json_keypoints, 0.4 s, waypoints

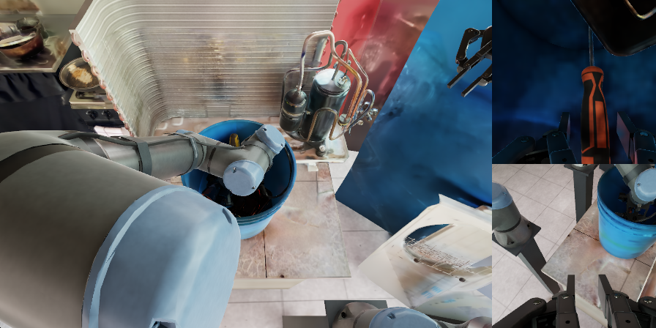R 430 -406 536, -40 54 -74, 83 56 -4, 24. L 360 125 139, -17 57 -81, -95 -31 -2, 45. Camera 46 20 875, 51 -2 -86, 0 -100 2
{"right": {"points": [478.5, -471.4, 624.5, 412.0, -418.6, 537.0, 448.3, -394.0, 535.3]}, "left": {"points": [380.2, 57.3, 236.2, 328.7, 115.2, 139.0, 390.8, 135.2, 139.9]}}

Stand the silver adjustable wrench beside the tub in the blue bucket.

{"right": {"points": [478.5, -471.4, 624.5, 412.1, -418.5, 537.0, 448.2, -394.0, 535.3]}, "left": {"points": [388.0, 52.6, 344.6, 344.4, 101.3, 238.8, 408.8, 112.6, 237.7]}}
